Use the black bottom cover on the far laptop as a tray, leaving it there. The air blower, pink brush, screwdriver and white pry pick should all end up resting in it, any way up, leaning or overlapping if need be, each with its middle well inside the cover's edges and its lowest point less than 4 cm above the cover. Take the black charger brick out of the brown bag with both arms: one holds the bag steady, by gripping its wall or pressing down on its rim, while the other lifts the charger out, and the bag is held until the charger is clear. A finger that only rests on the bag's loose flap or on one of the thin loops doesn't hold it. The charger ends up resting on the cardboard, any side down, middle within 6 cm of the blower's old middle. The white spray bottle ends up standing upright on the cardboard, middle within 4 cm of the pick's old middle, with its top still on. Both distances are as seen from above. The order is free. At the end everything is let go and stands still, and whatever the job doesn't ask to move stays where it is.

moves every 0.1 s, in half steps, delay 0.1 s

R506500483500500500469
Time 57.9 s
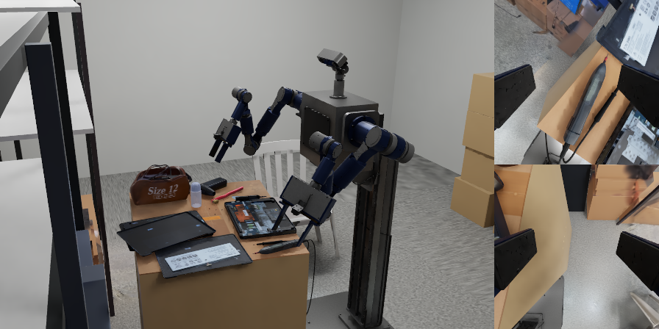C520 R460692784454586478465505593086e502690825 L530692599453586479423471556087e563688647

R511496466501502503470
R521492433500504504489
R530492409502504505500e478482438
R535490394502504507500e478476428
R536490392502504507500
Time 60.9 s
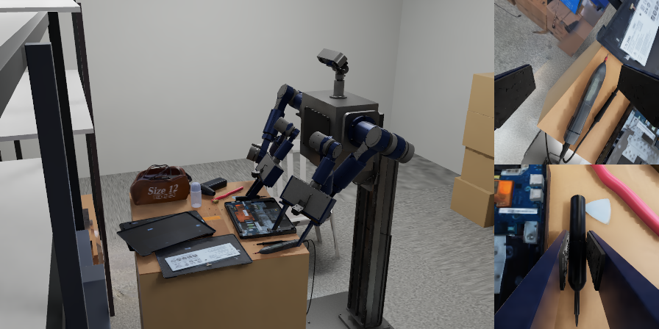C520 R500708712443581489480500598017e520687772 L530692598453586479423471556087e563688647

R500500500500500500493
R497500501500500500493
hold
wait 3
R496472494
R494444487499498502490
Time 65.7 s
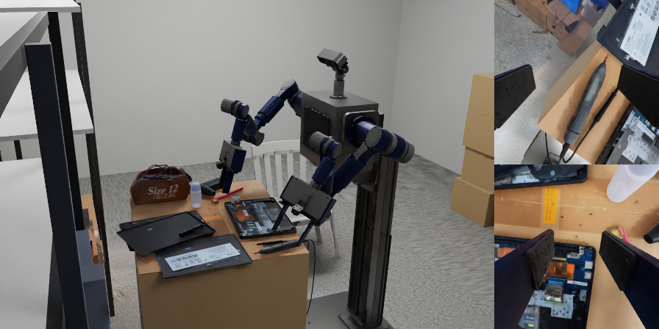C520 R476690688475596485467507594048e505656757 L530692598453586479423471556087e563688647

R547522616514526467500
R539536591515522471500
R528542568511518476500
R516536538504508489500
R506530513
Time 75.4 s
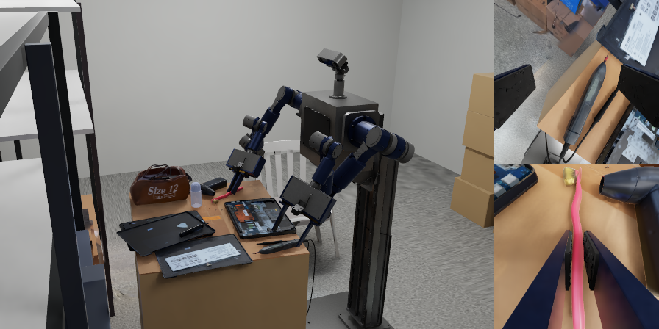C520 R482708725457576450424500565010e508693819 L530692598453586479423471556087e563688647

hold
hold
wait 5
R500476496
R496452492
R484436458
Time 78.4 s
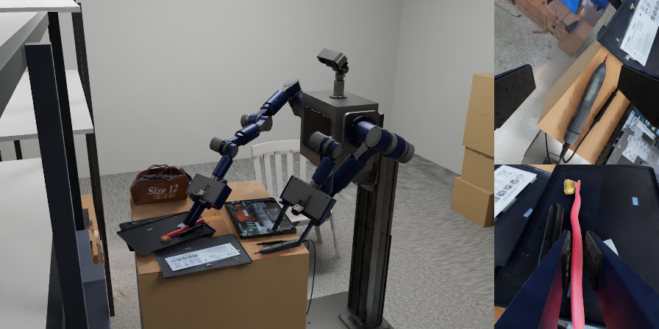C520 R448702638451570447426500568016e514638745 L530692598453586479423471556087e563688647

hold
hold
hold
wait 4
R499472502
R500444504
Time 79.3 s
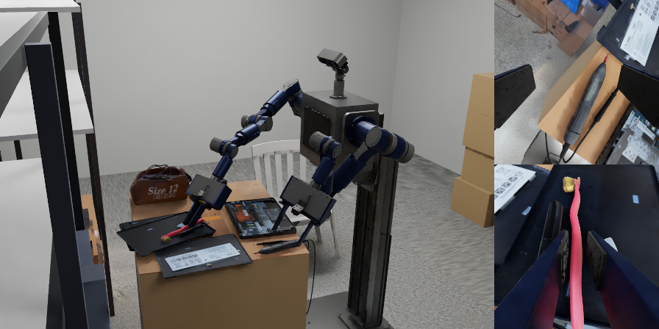C520 R448701638452570448426500568018e513639746 L530692598453586479423471556087e563688647

R502412518499500502540
R507396533500500500540
R511424573500502500532
R513460607500502500515
R517494626503502499505
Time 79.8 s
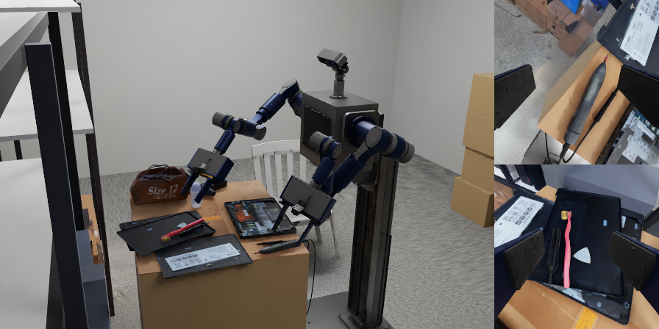C520 R450679649451569447427500568071e507651754 L530692598453586479423471556087e563688647

R518502628e476590576
R519498627e482578577
R518504630500502500500
R517504626
R516502628501502498500
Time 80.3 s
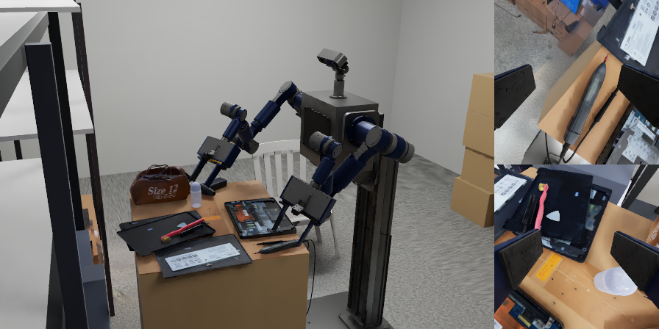C520 R455678683450569448427499569073e500672776 L530692598453586479423471556087e563688647

R516500630
R518500630500504500500
R516510628
R517520626
R517540620
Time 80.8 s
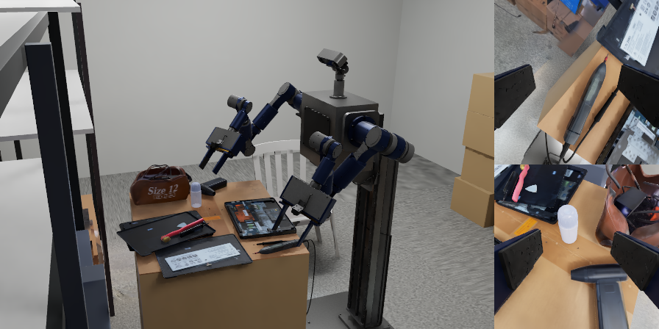C520 R460679716450570449429500570073e497682798 L530692598453586479423471556087e563688647

R516556611
R512554583502502501500
R506548558
R504526529
R501508509
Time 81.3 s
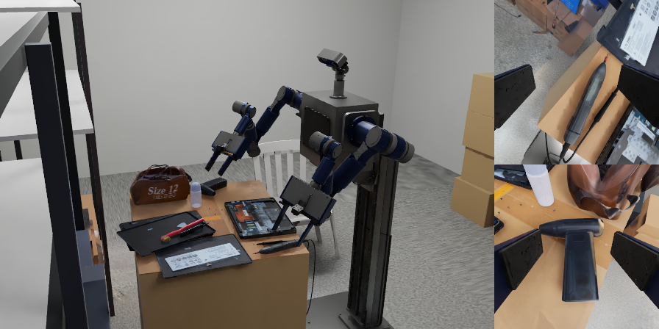C520 R463691738449570450430500571073e504691822 L530692598453586479423471556087e563688647

hold
hold
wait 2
R486522491500498500493
R471542481498496499493
R481556487
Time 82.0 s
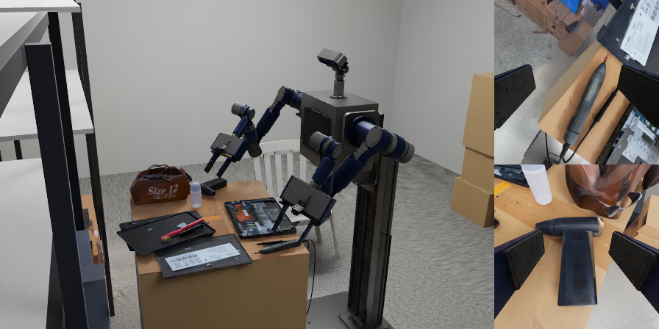C520 R461693737449569448429500570069e506692825 L530692598453586479423471556087e563688647

R493556495
R500552500
R500542500
R500524500503500499468
R502506501503500499468
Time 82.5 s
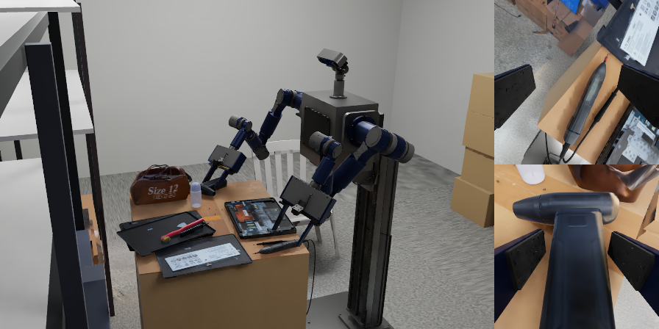C520 R459706736450570448428501570059e514697829 L530692598453586479423471556087e563688647

R500500500500500500486
R500500500500500500486
R500500500500500500486
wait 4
R509474503
R521448508
R513412500
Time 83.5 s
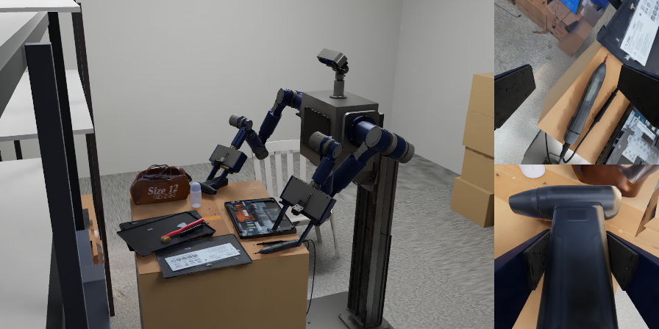C520 R460706737451571450428500570050e513696829 L530692598453586479423471556087e563688647

R505390493499502502490
R498376482499504502490
R492368476499504502490
R479390443497504501490
R470420414498506499490
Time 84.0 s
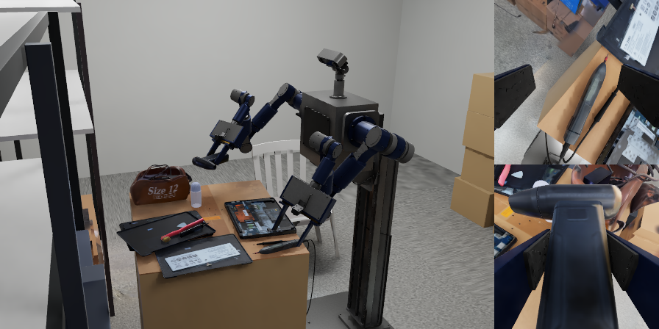C520 R461675733449571451430500572051e494681808 L530692598453586479423471556087e563688647

R464460391499506502490
R461498381
R458510378500504500490
R459516376500504500490
R460518378499504502490
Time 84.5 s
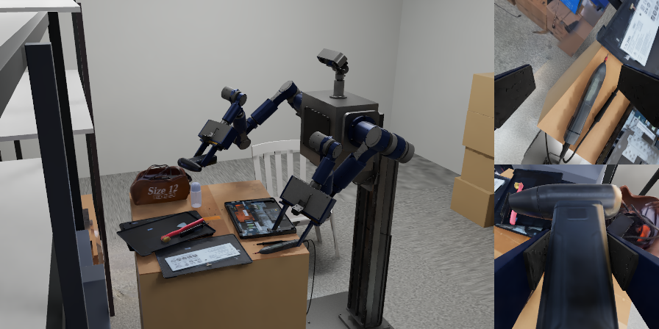C520 R451669706447570453434500575050e491670787 L530692598453586479423471556087e563688647

R461518376499504502490
R461516376500504500490
R463518377500504500490
R463520377497504501490
R464526380498504499490
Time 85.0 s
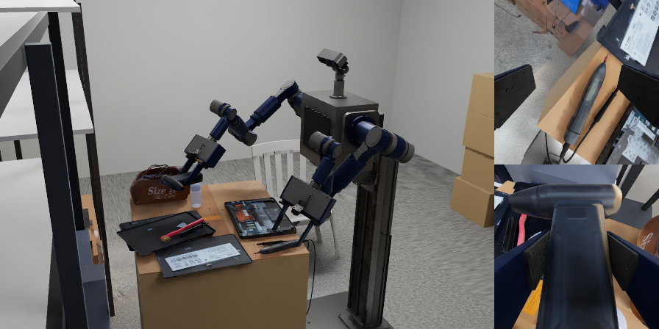C520 R440675674444570456437499578050e498659767 L530692598453586479423471556087e563688647

R473562407
R483600436502504501490
R489600460
R495588485500502500490
R500556489
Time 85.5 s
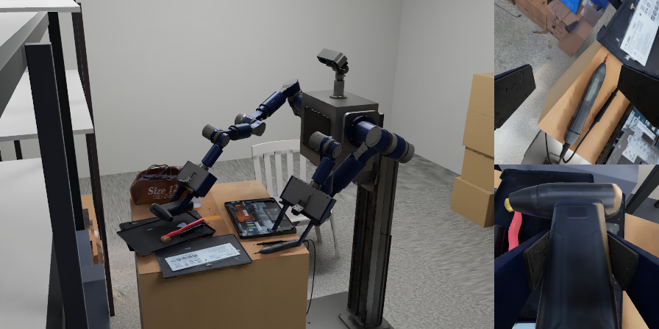C520 R433696653443570458440499580050e507644751 L530692598453586479423471556087e563688647

R499536497e509482488
R499512497500500500514
R500500500500500500512
hold
hold
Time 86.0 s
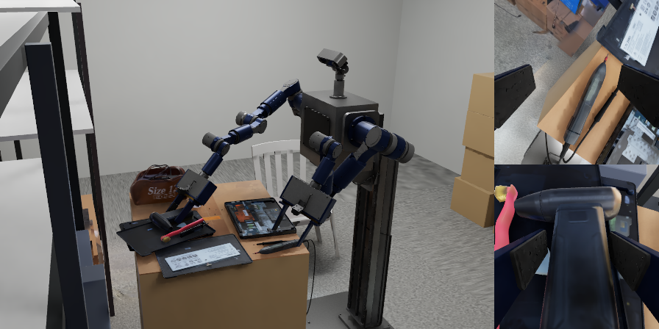C520 R433701651442570457440500580063e508641750 L530692598453586479423471556087e563688647

hold
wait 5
R500474500e497498501
R501448503e492500505
R509428521501512496510
R518422539503522491510
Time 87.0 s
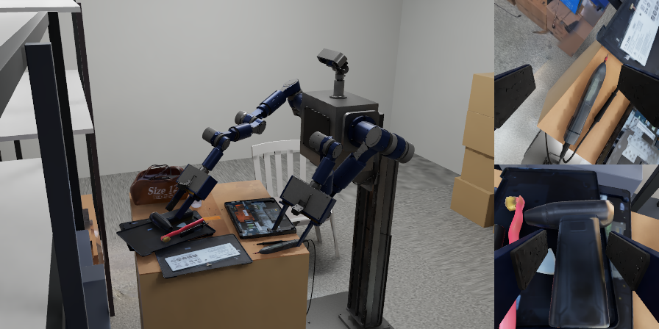C520 R433696651443570457440500580062e507642751 L530692598453586479423471556087e563688647

R532426563505532487500
R544432587506540485500
R551456602506542483500
R553474609506542483500
R556492613506542483500
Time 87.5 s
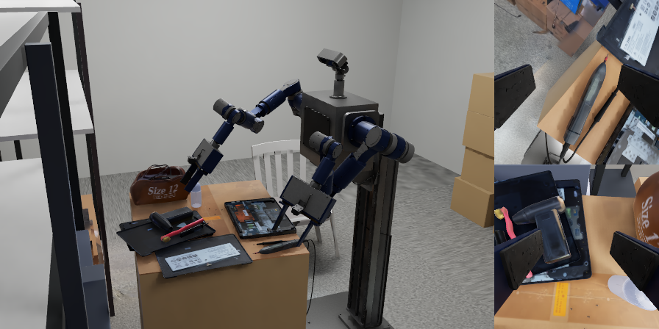C520 R442678670442579479469503595072e505640752 L530692598453586479423471556087e563688647

R556502613506542483500e498536510
R544512587506532485500e502532507
R531512561503522491500
R516508532501512496500
R504502508
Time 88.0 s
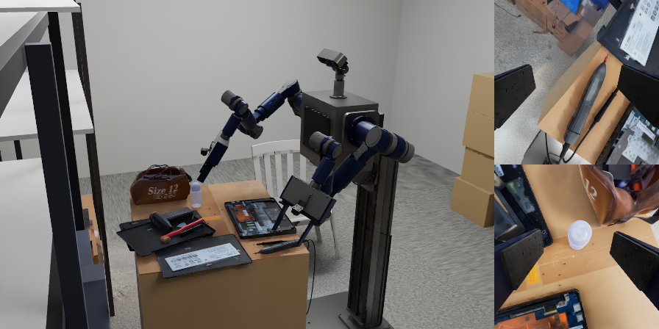C520 R455679696450587501502500600072e504648755 L530692598453586479423471556087e563688647

hold
hold
R491526501500500500490
R482550502500500500490
R480558503
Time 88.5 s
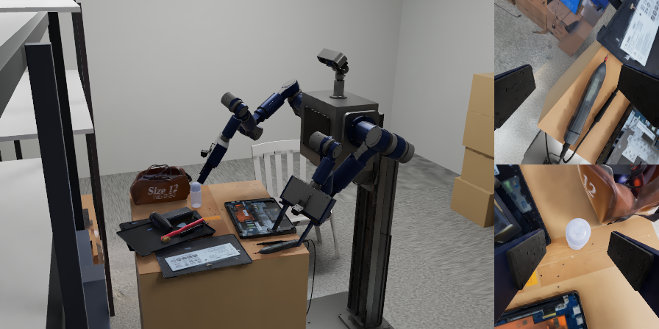C520 R454682696450586501503500600065e504650756 L530692598453586479423471556087e563688647

R480558503
R480552501
R482546502
R482538502
R482538502
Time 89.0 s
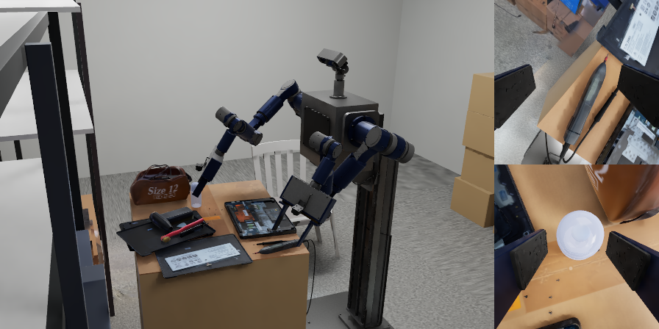C520 R449696697450587501503500600063e504657759 L530692598453586479423471556087e563688647

R491522501500500500468
R500506500500500500468
R500500500500500500488
R500500500500502500491
R500500500500500500491
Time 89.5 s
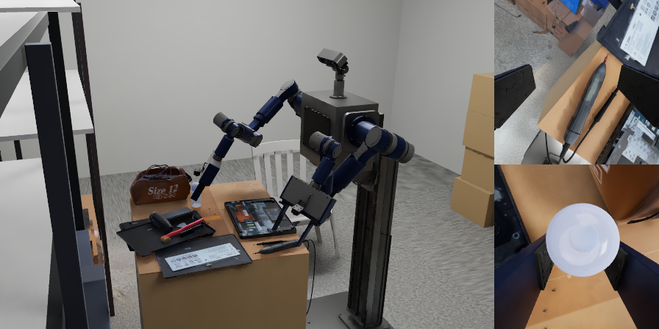C520 R447700697450587502503500600040e504658760 L530692598453586479423471556087e563688647

R500500500500500500491
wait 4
R506474502500498500490
R511450506
R544442521500476500490
R576446537500454500490
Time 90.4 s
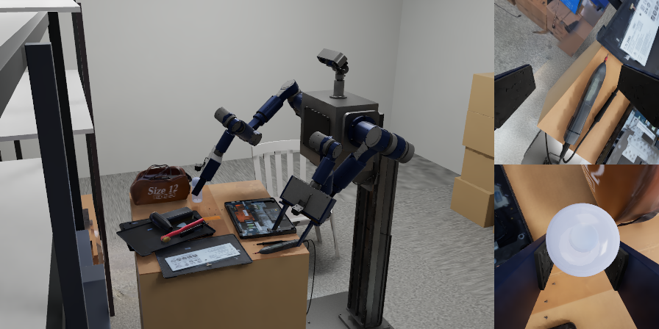C520 R450693698450587500499500600040e503658761 L530692598453586479423471556087e563688647

R596478551500448500490
R604496552500446500490
R602520553501446498490
R600536552500446500490
R578546542500456500490
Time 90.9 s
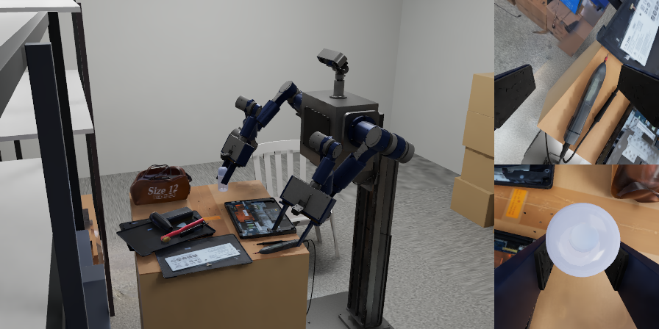C520 R473689709455587478456500590040e499671776 L530692598453586479423471556087e563688647

R553548528501466498490
R530540516500482500490
R511530506
R501516503
R500504500
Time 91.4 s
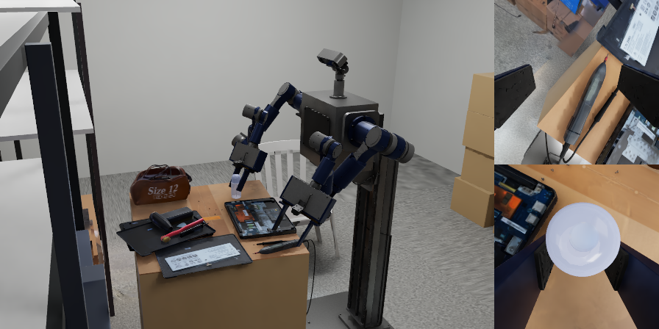C520 R486700716463587467434500575040e501682789 L530692598453586479423471556087e563688647

hold
hold
R500500500500500500520
R500500500500500500520
R500500500500500500509
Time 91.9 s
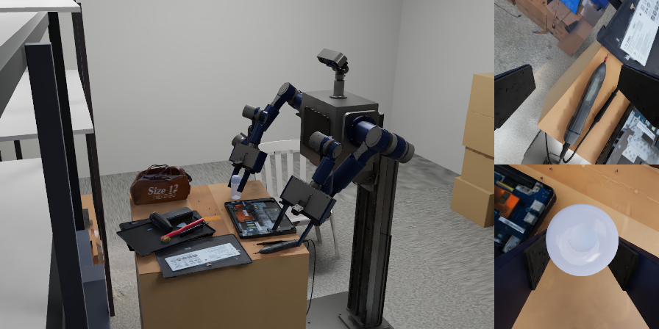C520 R486700716462587467434500575055e501683789 L530692598453586479423471556087e563688647

hold
hold
hold
R503474503 L486494510499504502460
R506448507 L469486520496510505460
R507430505 L439474539494520511460
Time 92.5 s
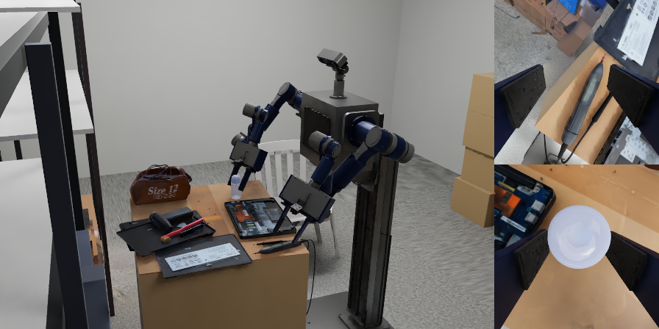C520 R487697717463587468434500575059e500680787 L528690600451585480424470558058e563687648

R507426505 L418466553493526512460e485478552
R501418503501504498500 L407462561491530514465e485476556
R495416502499506497500 L403460564491530514481
R460414498496516492506 L406462569493530514500
R427412494496528488506 L404462573492532516500
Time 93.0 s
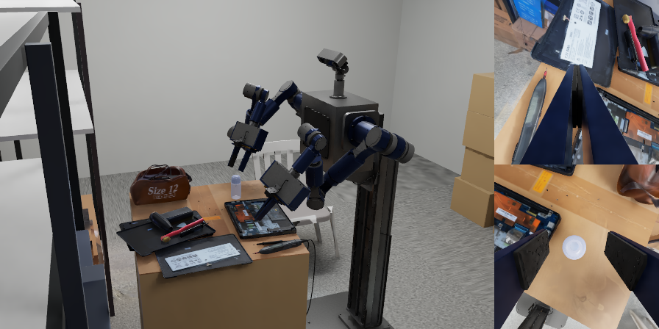C520 R485676717463587469438502578062e495667777 L505681614437577487445468577000e560683658

R401434491495530485500 L407466576490532515500
R385456489494528487500 L410468580490532515500
R375466492496530488500 L415470586490532515500
R378464491494528487500 L418474587490532515500
R375474492495530485500 L419478591490532515500
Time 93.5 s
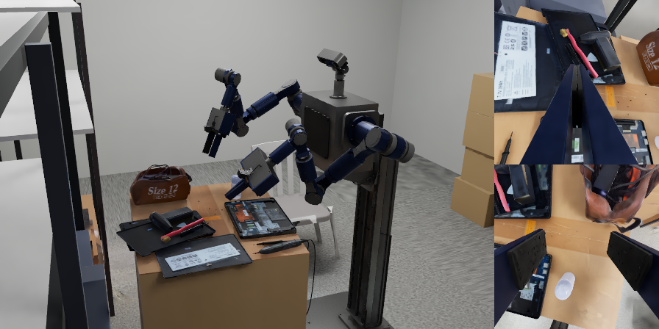C520 R461663715466590474459510591065e489651774 L483672633426567500472470591000e560681664

R375484492495530485500 L422480595493532514500
R382512490495530485500 L427482599493532514500
R386538490495532485500 L430484602490532515500
R417546495498524489500 L434488603490532515500
R446540495498516493500 L436490604491530514500
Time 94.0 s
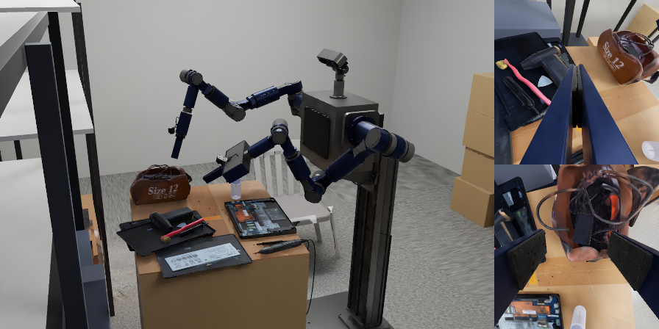C520 R426665713472594480491519598065e486633772 L460667661419556519508478597000e561680667

R475520497499508497500 L436490604491530514500
R496504500 L437488607492532516500
L437486605492530516500
L436486602490530515500
L438504598490530515500
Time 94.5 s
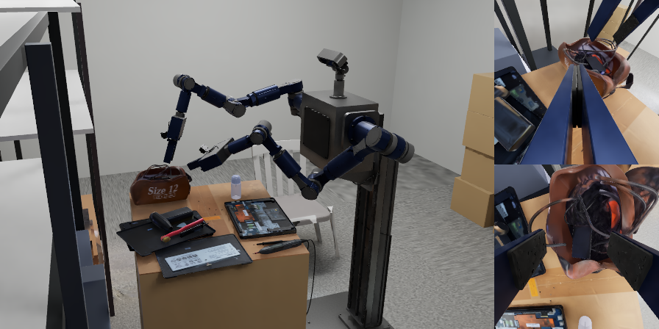C520 R421668712473594480496519598065e486629772 L445665687420548536535488593000e558677666

L443518590493530514500
L460528556494522511500
L479534528498512506500
L489530511
L499526504
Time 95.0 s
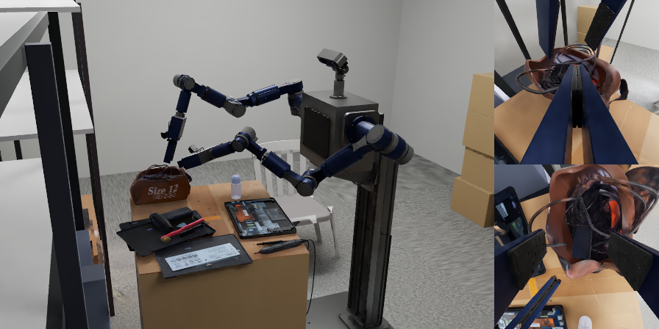C520 R421668712473594480496519598065e486629772 L432670707425542551557500582000e553672662

L499514502
L500506500
hold
hold
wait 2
R504522501504500495484 L498508499500502500500
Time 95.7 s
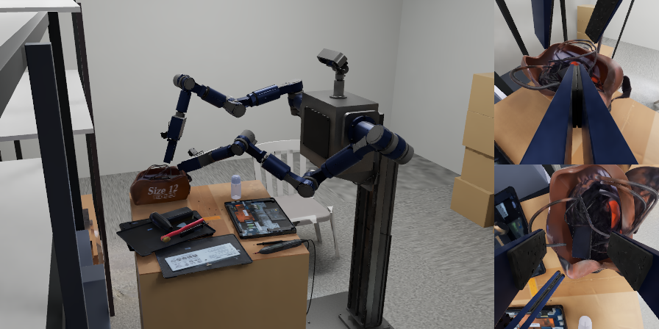C520 R421668712473594480496519598065e486629772 L432673707425542551557499582000e554673662

R505544504507502488484 L498518499500504500500
R505550504509502488494 L501518498
R505548504508500490500 L500514500
R500540500504500495500 L500516500
R495532496 L500516500
